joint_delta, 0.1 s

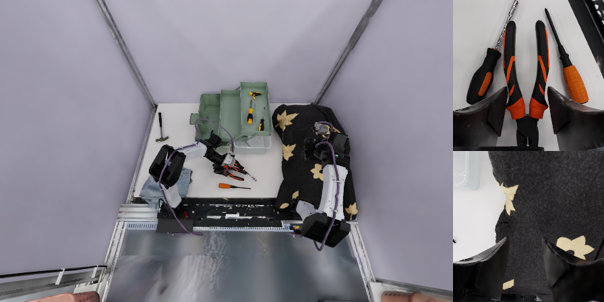R joints -21 57 58 -50 -18 -18, 252 -355 209, 70 6 -71, 8 -100 -1, 49. L joints -31 103 59 -35 51 75, 225 38 53, -30 -74 -60, -93 37 1, 57. Camera -177 29 982, 49 2 -87, 1 -100 -2

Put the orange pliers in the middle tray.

R500500500500500500501 L502466549408500494459
